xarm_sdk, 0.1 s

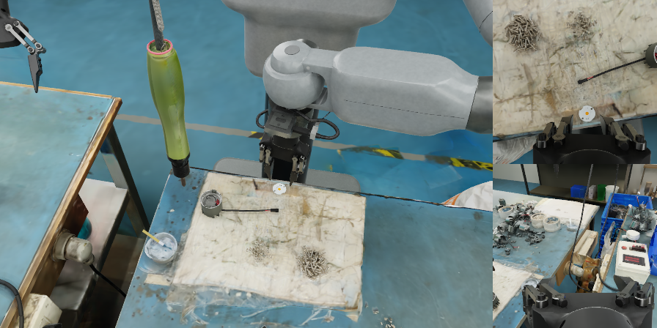R 301 -444 291, 76 33 -57, 40 -92 1, 89. L 216 3 48, 2 0 -100, -18 -98 0, 43. Camera 735 26 782, -59 -11 -80, -18 98 0
right.set_servo_cartesian([301.1, -444.2, 291.4, 179.4, -55.5, 24.0])
right.set_gripper_position(850)
left.set_servo_cartesian([216.2, 3.2, 47.6, -179.9, -0.9, -10.2])
left.set_gripper_position(409)

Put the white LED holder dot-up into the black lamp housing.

left.set_servo_cartesian([214.4, 1.1, 45.6, -180.1, -0.1, -9.7])
left.set_gripper_position(400)
